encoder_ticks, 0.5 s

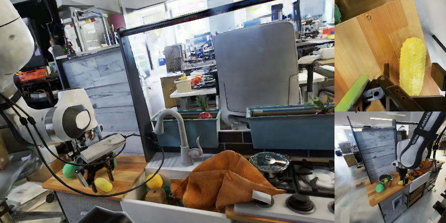R joints 9 60 3 -98 -8 158 -52, 608 142 16, 0 0 -100, -95 33 0, 64. Camera 178 -372 424, 85 42 -30, 38 -90 -19
2155,2725,2083,938,1952,3845,1452,64

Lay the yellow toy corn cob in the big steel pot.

2155,2725,2083,938,1953,3845,1461,0
